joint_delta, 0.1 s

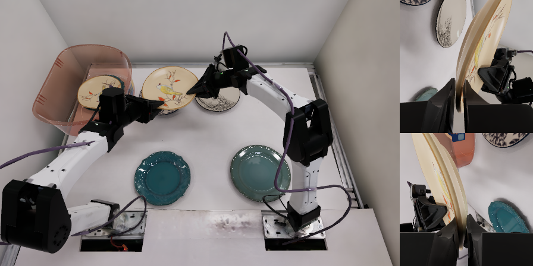R joints 25 119 99 -21 -42 62, 417 44 214, 23 84 -50, -16 -47 -87, 7. L joints -13 72 45 -2 15 -87, 364 156 213, 78 -39 -49, 46 -16 87, 8. Camera -109 11 854, 49 0 -87, 0 -100 0

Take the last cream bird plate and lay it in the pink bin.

R502502499499501497493 L502506499506501501492
